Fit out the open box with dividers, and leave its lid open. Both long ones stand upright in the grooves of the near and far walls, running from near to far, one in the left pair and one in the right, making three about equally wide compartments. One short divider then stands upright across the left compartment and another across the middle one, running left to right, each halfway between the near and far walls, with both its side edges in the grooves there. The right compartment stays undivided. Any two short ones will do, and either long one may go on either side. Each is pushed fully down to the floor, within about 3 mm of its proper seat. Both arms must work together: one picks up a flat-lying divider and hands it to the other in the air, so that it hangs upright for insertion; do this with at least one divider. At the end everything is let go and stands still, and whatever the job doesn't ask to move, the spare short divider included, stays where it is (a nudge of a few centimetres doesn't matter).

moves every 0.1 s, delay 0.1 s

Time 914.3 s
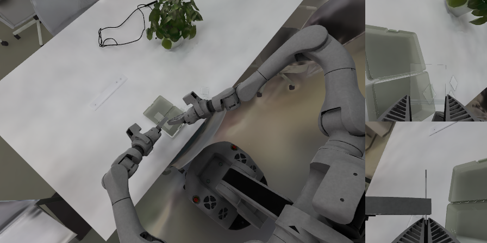C573 R485738317422562487537561570001e622646360 L480739322535561571556426537047e479648196

hold
hold
hold
hold
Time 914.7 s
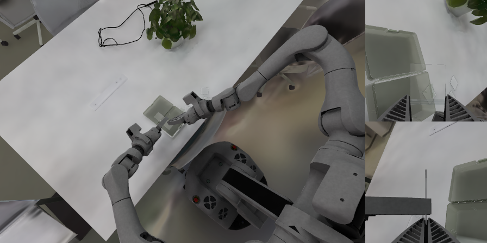C573 R485738317423562487537561570001e622646360 L481739322535562570556426537047e479648196

R499500500499499501530
R499500500500499501530
R501502502500500500518
hold
hold
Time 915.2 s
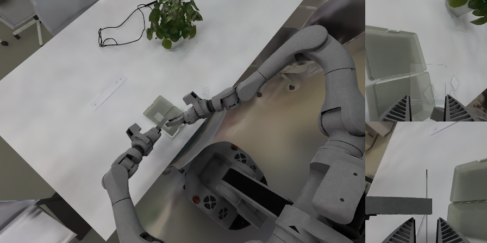C573 R485738317422561486536562570029e622646360 L480739322535562570556426537047e479647196

hold
hold
R512491502
R524482504
R519481505
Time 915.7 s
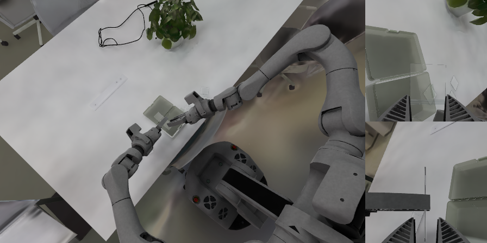C573 R489737317422561486536562570029e626645360 L480738322535562570556426537047e479647196

R518479506
R524478506
R518481505
R506488504 L500500500506510511500
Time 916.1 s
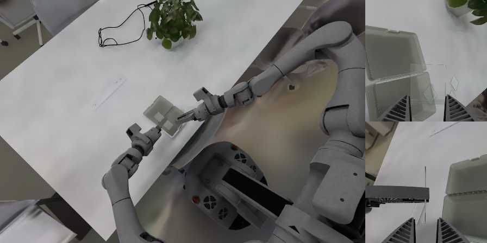C573 R498730318422561486536562570029e637642358 L480738322535562570556426537047e479647196

R501496502 L500500500512520522500
L504497502515524525500
L504497502515524526500
L504498501514524526500
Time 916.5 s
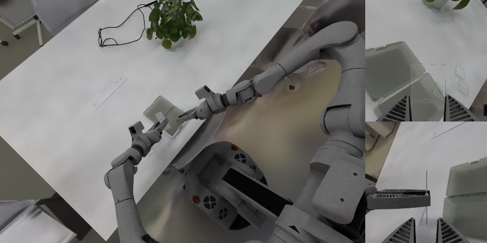C573 R498728319422561486536562570029e640642358 L480739322534562571583445507047e479647194

L503497501514524526500
L503497500514524526500e502507491
L504498500515524526500e502510491
L507504498514524525500
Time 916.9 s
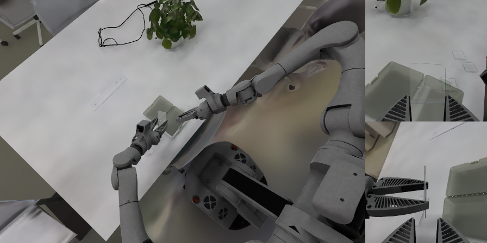C573 R498728319422561486536562570029e640642358 L479738322534562571594485468047e480647191

Re496495501 L506504498514525526500
Re496494501 L504502499514524526500
R497496500 L503502498513524526500
L504503498513524526500
